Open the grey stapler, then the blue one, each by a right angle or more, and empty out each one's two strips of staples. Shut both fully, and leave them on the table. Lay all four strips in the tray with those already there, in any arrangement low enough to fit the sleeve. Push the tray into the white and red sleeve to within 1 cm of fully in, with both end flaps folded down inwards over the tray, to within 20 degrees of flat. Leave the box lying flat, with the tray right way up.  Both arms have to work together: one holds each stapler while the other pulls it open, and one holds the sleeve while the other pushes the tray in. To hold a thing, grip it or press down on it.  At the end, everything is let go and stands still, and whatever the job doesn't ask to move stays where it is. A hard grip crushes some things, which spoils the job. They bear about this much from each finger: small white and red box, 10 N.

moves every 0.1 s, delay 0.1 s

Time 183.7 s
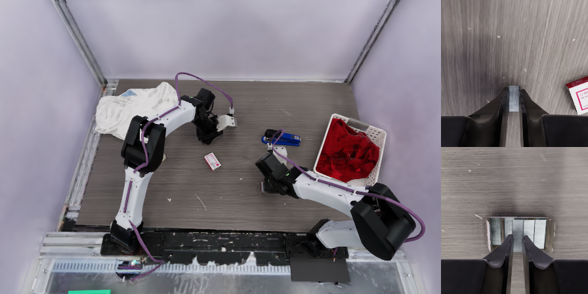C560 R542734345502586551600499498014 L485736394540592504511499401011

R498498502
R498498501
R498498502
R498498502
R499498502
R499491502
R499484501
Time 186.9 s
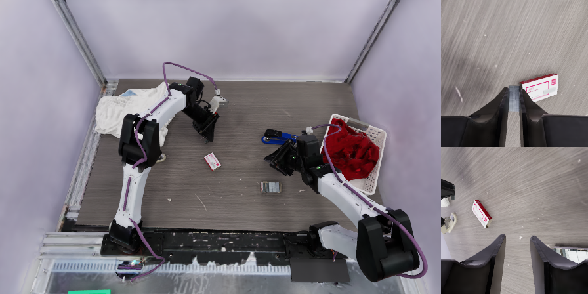C560 R539715364459564566563571470030 L489724389563577488543453423011

R477468533508511550500 L532470499470473468500
R475464532510511549500 L532461503473473467500
R474461531511511548500 L532450508477472467500
R469461526511507537500 L534441512480473466500
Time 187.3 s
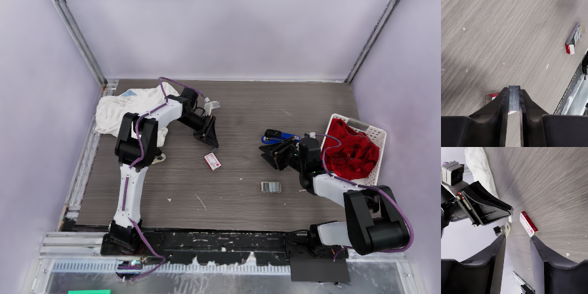C560 R534713373448543574523590464030 L493727383579560485551423462011

R463462519511504527500 L534439513481474465500
R472466511511502517500 L532440514481474465500
R484472509510502511500 L530442513481475466500
R496479509508503507500 L529441512481475466500
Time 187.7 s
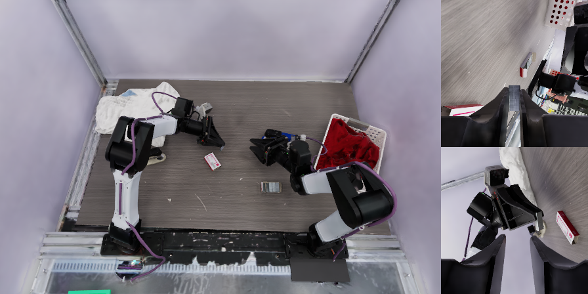C560 R525708377443527578501594467030 L499722382591541500541409499011

R498484507506502505500 L531438509481475466500
R497488504505500504500 L541439506488480471500
R497489503504500503500 L548442504495485476500
R497491502504499502500 L539446506502491481500
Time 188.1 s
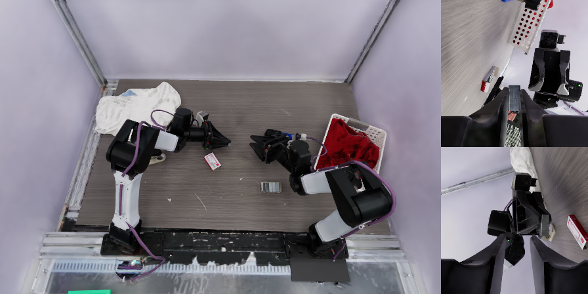C560 R525706379445523580497595470030 L507718382595527515522407530011

R497493501503499502500 L524454509507495486500
R498496500 L508465511508497490500
R498499499 L502471510508498492500
L502474508509500493500
